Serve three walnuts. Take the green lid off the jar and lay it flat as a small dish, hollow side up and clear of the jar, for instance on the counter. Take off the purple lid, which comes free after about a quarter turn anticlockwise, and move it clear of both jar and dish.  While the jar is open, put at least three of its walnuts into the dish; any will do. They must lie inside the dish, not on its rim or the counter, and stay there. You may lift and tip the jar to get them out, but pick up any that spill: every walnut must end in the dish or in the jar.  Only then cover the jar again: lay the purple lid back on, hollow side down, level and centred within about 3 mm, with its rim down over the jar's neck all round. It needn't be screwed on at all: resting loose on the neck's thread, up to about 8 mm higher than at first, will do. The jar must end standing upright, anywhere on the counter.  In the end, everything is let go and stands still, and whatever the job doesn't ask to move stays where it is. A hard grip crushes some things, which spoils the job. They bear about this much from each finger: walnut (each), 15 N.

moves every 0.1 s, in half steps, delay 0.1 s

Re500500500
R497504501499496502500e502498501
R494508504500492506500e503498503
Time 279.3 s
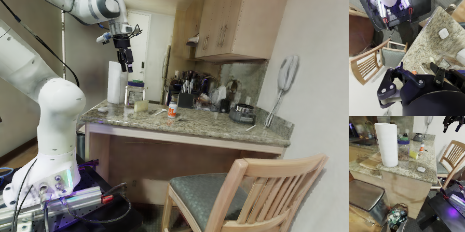C516 R444524477525597505447509584087e376470365

R489514506498486510500e506496507
R485518511499482515500e508494507
R480522514499476519500e511492511
R477526515500472523500e513490511
R476528517503466527500e514490514
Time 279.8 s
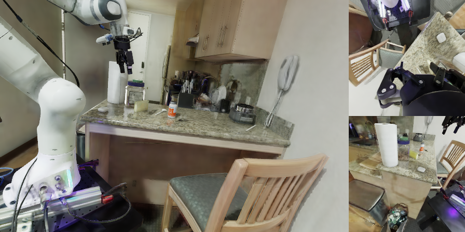C516 R442527479517598506438506578087e378469366

R473530520504464529500e516488515
R471530521506460530500e517488517
R469530525509456531500e519486518
R468530526511454532500e520486521
R467528530516452532500e522486521
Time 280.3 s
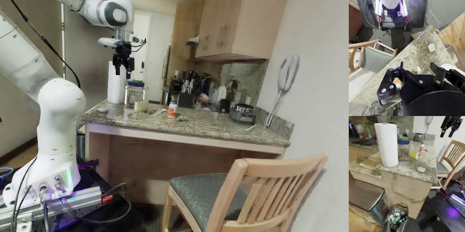C516 R436533483497599510421491560087e381466369

R468524533519452533500e523486524
R469522537524450533500e524486526
R472518540530450533500e524486526
R475514542535452533500e526486527
R478510545538454530500e528486528
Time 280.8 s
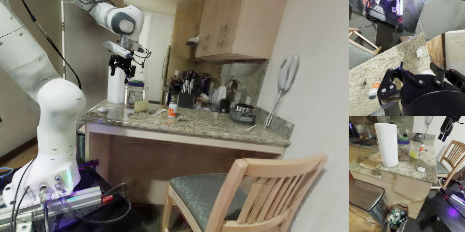C516 R429537489472594519411467531087e386464374

R482506547543454527500e528486528
R485504550546456524500e527488530
R489500551551460524500e529488530
R495498552554464521500e529488530
R501494552557468518500e530490529
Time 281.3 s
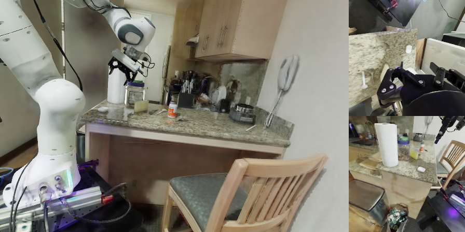C516 R424537497450581531414448495087e391461379

R510492553559472514500e530490529
R516490553562476511500e530492527
R522488554562480507500e530492527
R527488551563484503500e530494527
R533488549562488500500e529494526
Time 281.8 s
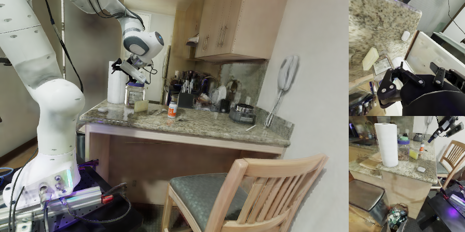C516 R425535507437561547423449462087e397459384

R538488547561492498500e527494525
R541488544560496495500e527496523
R546488541557500492500e526496523
R548490538555502491500e524498520
R549492534551506490500e523498519
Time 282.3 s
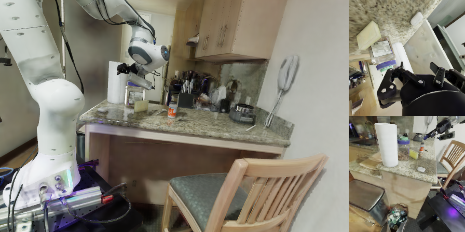C516 R431533515435542563424467443087e402459389

R551492530547508488500e523498519
R549494528544508487500e520498516
R549494523539510487500e518500515
R548496521535510486500e516500513
R545498517531510486500e513500509
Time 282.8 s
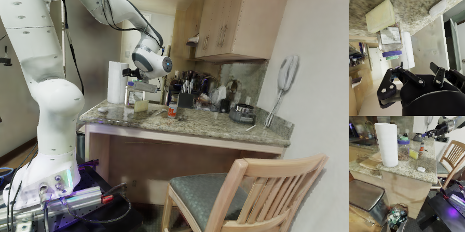C516 R438532520439529574421486440087e407458392

R540498513528510487500e512500509
R534498511523510490500e509500505
R527498508518510492500e505500504
R520498503513508494500e500500500
R515498501508506495500e499500497
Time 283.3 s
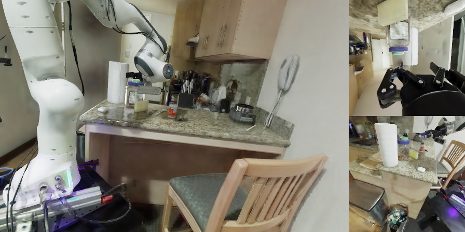C516 R443532522443522579419497442087e409458394

R513498501506506496500
R511496500506504496500
R509496499506504496500
R509496499505504498500
R507498498
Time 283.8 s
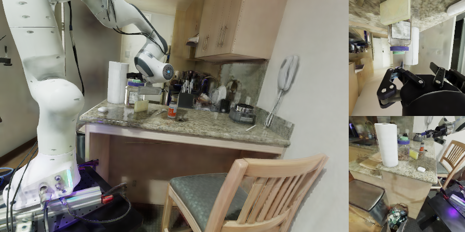C516 R444531522444521580418499442087e409458395

R504500500
R501500498
hold
hold
hold
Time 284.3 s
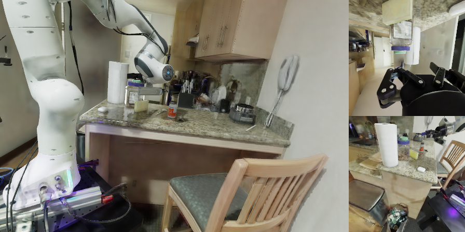C516 R445532522445521581418500443087e410458395

hold
R505502515
R509508531
R516516558
R523524584
R522530605
R521532611
R517528595
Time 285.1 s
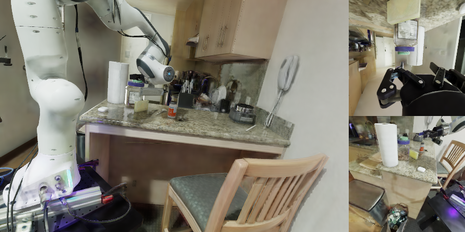C516 R448534531446520582417500445087e414459401

R513524584
R508518574
R505514566502498501500
R500512560
R499512553
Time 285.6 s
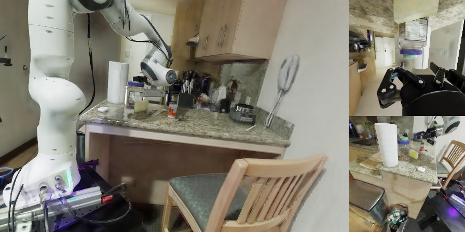C516 R449537542445520581417500444087e420461409

R500510545
R498508540
R496506537
R492506538
R492506538
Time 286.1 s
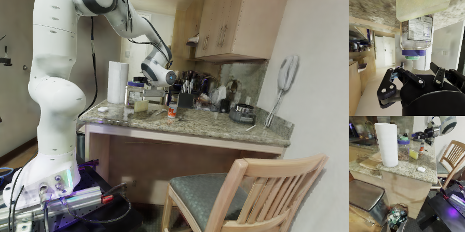C516 R449537546445519582417500444087e422462412

R491508533
R496508528
R498506523
R498506521
R498504521
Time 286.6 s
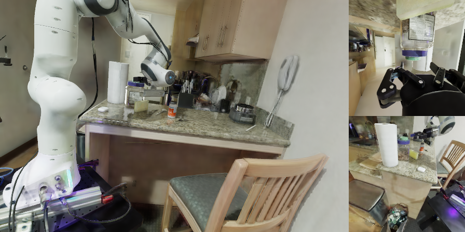C516 R449537547445520581417500444087e422462413

R497504518
R497506518
R499504513
R500504506
R501500503
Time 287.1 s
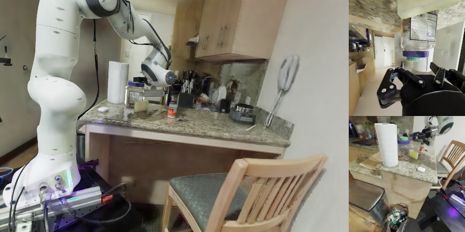C516 R448538550445520581417500444087e423463415

hold
R499498497
R500498496
R500498496
R500498496
R500498496
R500498496
R500498496
R500498496
R500498496
R500498496
R500498496
R500498496
R500498496
R500500496
R500502496
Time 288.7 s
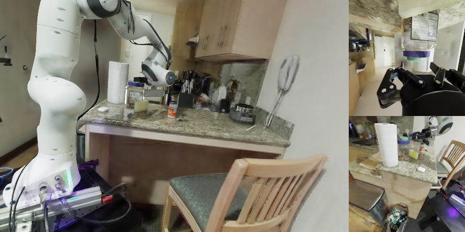C516 R448538550445519581417500444087e423463415

R499502497
hold
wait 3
R495500509506500502500
R487500516510500506500
R478500530514500508500
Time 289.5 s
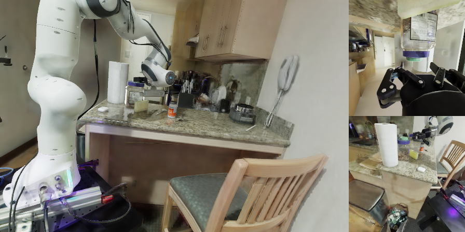C516 R448538550445519581417499444087e423463415

R466504543518498509500
R462506549520496510500
R463510552520496510500
R471508549519496507500
R478506545516496504500
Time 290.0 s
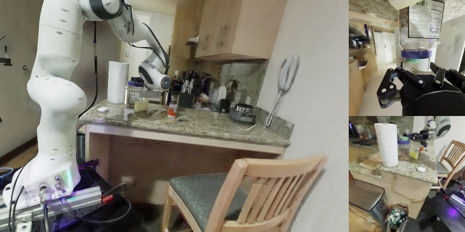C516 R443538555445509583416498445087e424464418

R484502541513496501500
R489498534511496500500
R489498534509496499500
R489500534509496499500
R488504536507496498500
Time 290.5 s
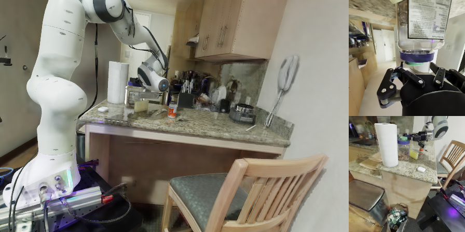C516 R441538558445507583417498445087e425465420

R490504532507496498500
R491506533507498498500
R492506531507498498500
R495506530507498498500
R496506526505498498500
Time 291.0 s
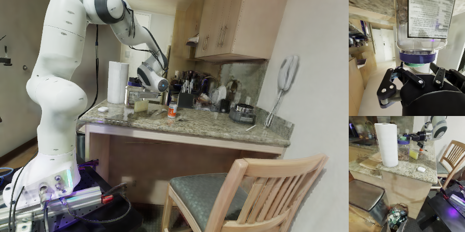C516 R439538560444506583417498444087e425466421

R497504525505498498460
R498504523505498498460
R498504523505498498460
R498506521505498498460
R498506516504500500460
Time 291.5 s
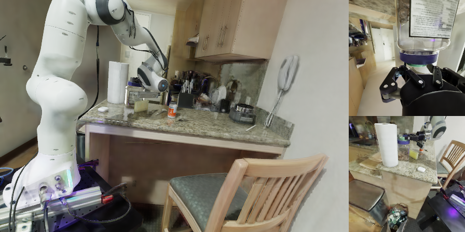C516 R439538562444505583417499444069e426466422

R499506508503500499460
R499508502501500498460
R500508496
R500508494
R500508494
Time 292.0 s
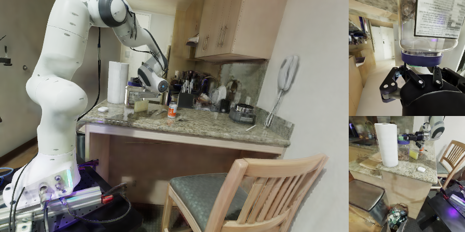C516 R439538564444504583417501444069e427467424

R500508494
R500508494
R500508494
R500508494
R500508494
R500508494
R500508494
R500508494
R500508494
R500508494498500499515
R500508494498500499515
R500508494498500499515
R500504494498500499509
R501492496
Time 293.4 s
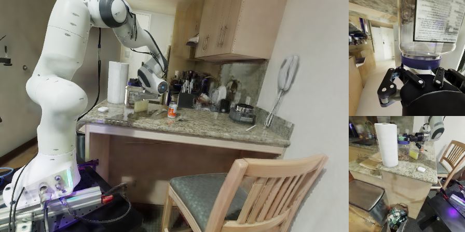C516 R439540564444505583417501444084e427467425

R501490496
R501490496
R501490496
R501490496
R500490496
R499490497
R495494502
R491496507
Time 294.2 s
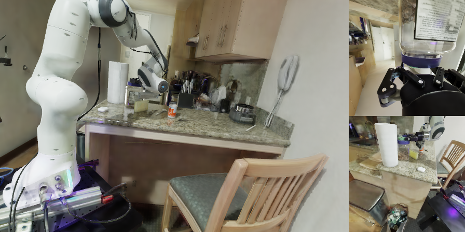C516 R439539563444505583417501444084e427467424

R489500511
R486500514
R489500513
R491500512
R493500512
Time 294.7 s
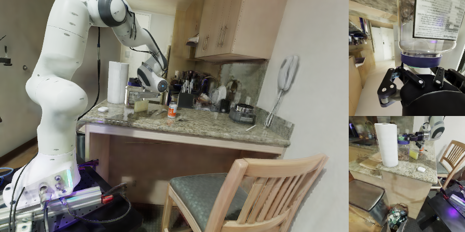C516 R438539564444505583417501444084e427467424

R496500511
R496498511
R496498511
R496498509
R499500508
R502500507
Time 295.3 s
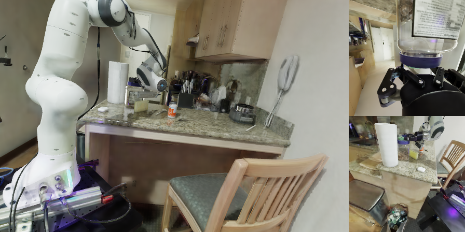C516 R437538564444506582418501443084e426467424

R504502506
R505502504
R503504503
R503504503
hold
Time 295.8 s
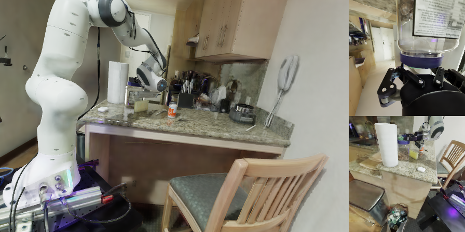C516 R437538565444505583417500444084e426467424

hold
hold
hold
hold
hold
R499498497502498501460
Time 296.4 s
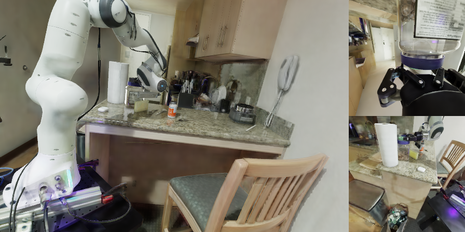C516 R438539565444505583417500444084e427468425

R499498497502498501460
R499498497502498501460
R499498497502498501460
R499498497502498501460
R499498497502498501460
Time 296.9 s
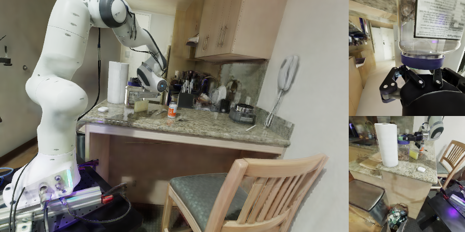C516 R438539565444505583417500444071e427468425

hold
hold
hold
hold
hold
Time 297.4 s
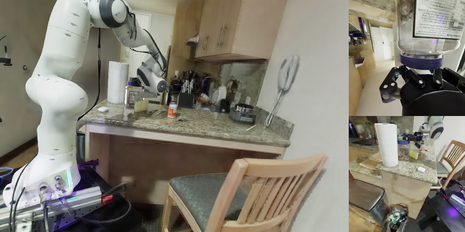C516 R437538565443504582418500443071e427468425

hold
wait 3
R501484498496502505490
R503468497493502508490
R511450494482504523490
R518436488474506535490
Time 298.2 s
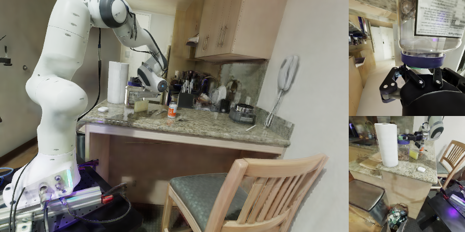C516 R438537565444504582417498444070e427467425

R536428473468506543490
R552428460465508546490
R566438451465508546490
R571448444465506546490
R553464452473504537490
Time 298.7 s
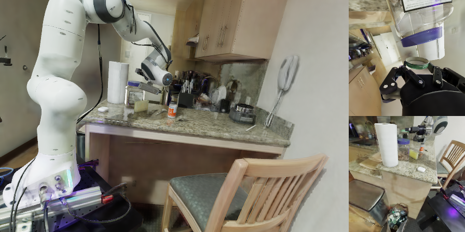C516 R449525561447503585420465451070e426465420

R553474452473504537490
R555480453472504539490
R544484459476502534490
R553484456476502536490
R560484455474504539490
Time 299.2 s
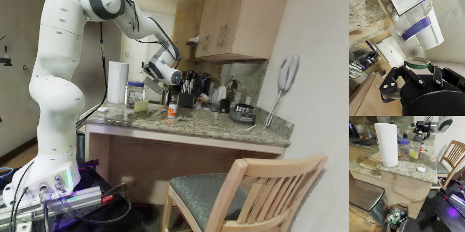C516 R461522554448503586429443459070e427464416

R549486461477504532490
R556488460474504533490
R560490457471504536490
R548490465473502530490
R556492461472504534490
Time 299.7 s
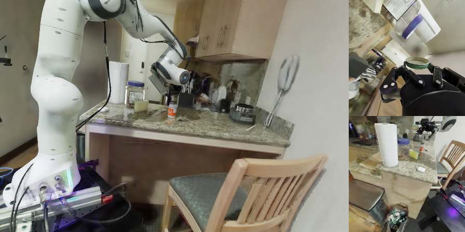C516 R473520547450505587441425470070e429464414

R563494460470504538490
R551496468474504533490
R560500465472504534490
R567504466470504538490
R553504473474504533490
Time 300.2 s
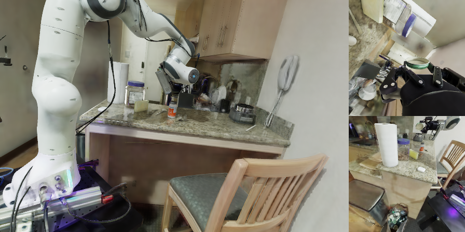C516 R484520540452508587456412484070e431465413

R563506471474504535490
R567508466470506538490
R556508472474504533490
R563508469474506535490
R568510468472506539490
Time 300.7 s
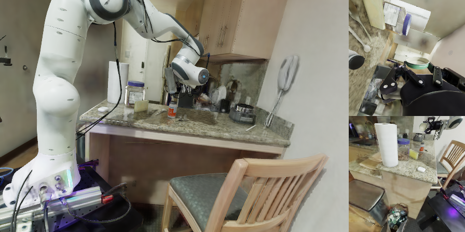C516 R496521533454511588473404498070e435466413

R555510474474506533490
R563512471474506535490
R568514468472508539490
R556512477476506534490
R562516472474508535490
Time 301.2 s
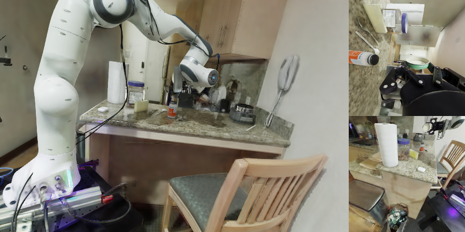C516 R508523527456514589493401512070e440468414

R567520470472508539490
R554516476476506534490
R562520472476508536490
R567526470472510539490
R556522477476508534490
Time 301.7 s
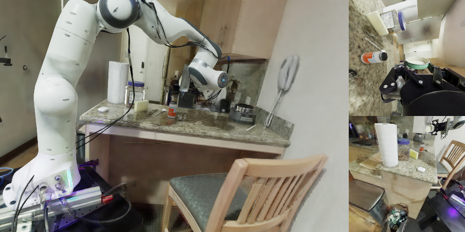C516 R519527521458517589513404525070e446471415

R559526474476508536490
R565532471474510539490
R554528478476508534490
R559534476475510537490
R561542474473510541490
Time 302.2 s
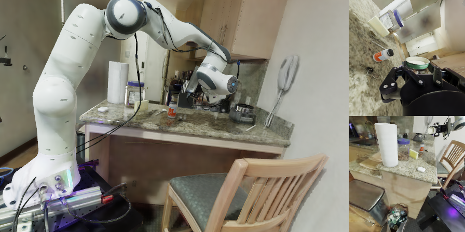C516 R530533515461520590533412534070e452476416

R548534480476508534490
R551542479476510536490
R555550479474512539490
R544542485478510534490
R545552483477512536490
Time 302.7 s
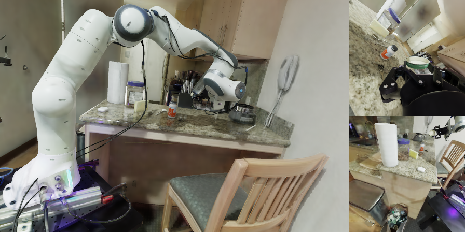C516 R539541510463524590552425541070e458481417

R546560481476512540490
R535550486478510534490
R535558488477512536490
R535566488474514539490
R527554491478512534490
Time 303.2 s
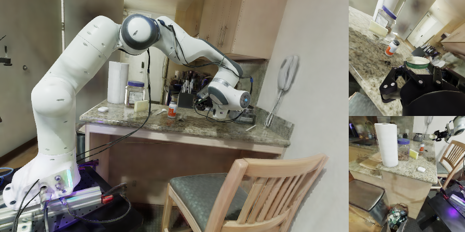C516 R546552507464526590569442544070e464487418

R528564494477514536490
R528574494474516539490
R525560497478514534490
R523564500476518536490
R523566502473520541490
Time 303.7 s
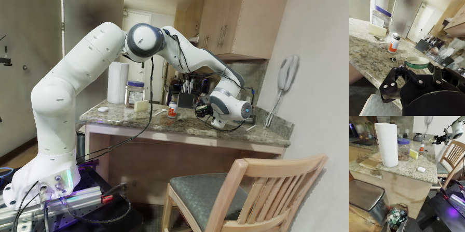C516 R549563504464528589580460545070e468492419

R520568503470524544490
R518564505471524542490
R515552506476520536490
R512544509478518530490
R511536511481516527490
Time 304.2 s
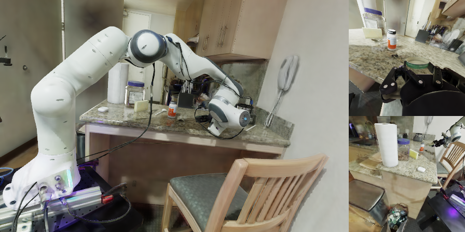C516 R550575503466531589591485540070e470496420

R510532513482516523490
R510522513485514518490
R510520513487510512490
R508518512491508507490
R509520510492508505490
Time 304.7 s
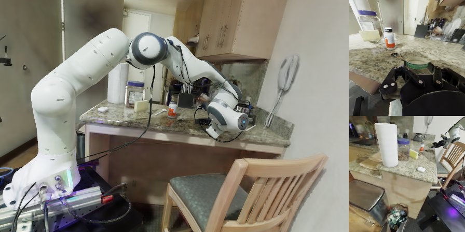C516 R551579503467533588593497536070e471497421

R509522510492508503490
R509520510492506503490
R508514512494506504490
R510510513495506502490
R510506513495506502490
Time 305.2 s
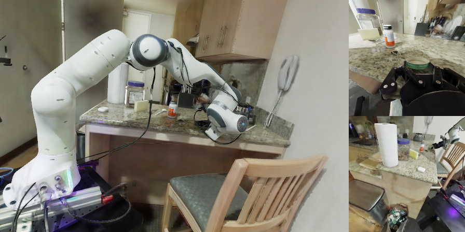C516 R550583503467534588593498536070e472498422

R510502513495506502490
R510502513495506502490
R510500513495506502490
R508500512495506502490
R505500508497504503490
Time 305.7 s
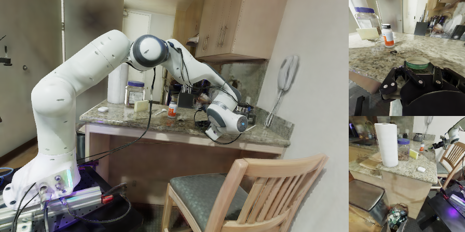C516 R551583504468535588594499535070e472499422

R502500505
hold
hold
hold
hold
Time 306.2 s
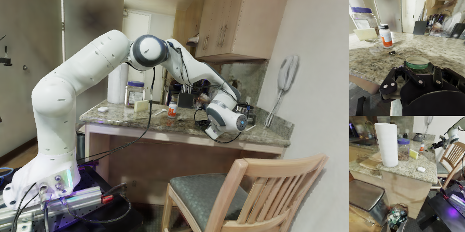C516 R552583505469536588594500533070e471499423

hold
R498500499500500500517
R498500499500500500517
R498500499500500500517
R498500499500500500511
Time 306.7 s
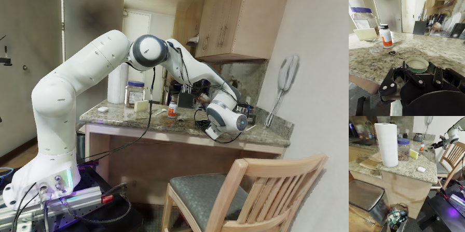C516 R552583505469536588594500533086e471499423

hold
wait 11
R499470497501500498500
R500442496501498496500
R492398493505490482500
R483364489508480469500
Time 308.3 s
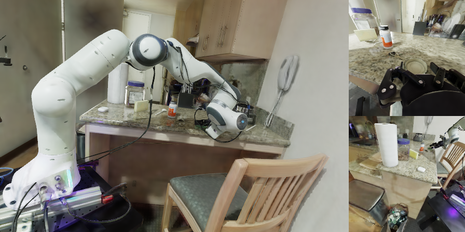C516 R553579505470535588594498533087e469496422

R460346487508472458500
R442344488507468453500
R414358495508466452500
R390376501509466450500
R381410503508468456500
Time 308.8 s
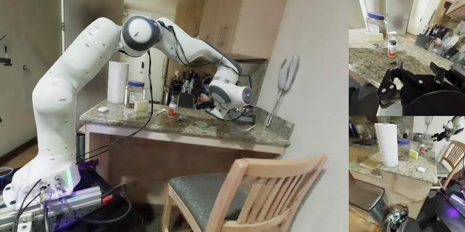C516 R546551506466539585584471547087e460484419

R380436505507472460500
R389456504506476462500
R420478497503484471500
R421486499503484471500
R417488504503484469500
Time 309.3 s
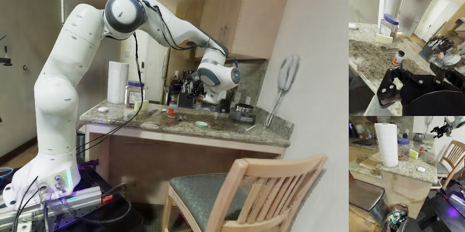C516 R529541510462542582569454556087e448473416

R406488511505482465500
R424490507504486474500
R419490510503484471500
R417494509503484469500
R407496513505482465500
